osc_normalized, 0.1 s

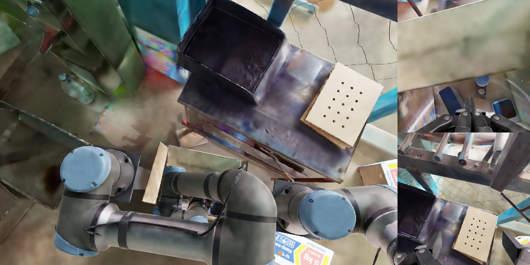R 367 -372 1042, 48 0 -88, 0 -100 0, 88. L -8 7 294, 40 2 -92, -19 -98 -10, 0. Camera 3 14 1527, 20 4 -98, 19 -98 0

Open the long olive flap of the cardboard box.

[0.000, 0.000, 0.000, 0.000, 0.000, 0.000, -1.00, 0.053, -0.012, -0.081, -0.015, -0.029, 0.011, 1.00]
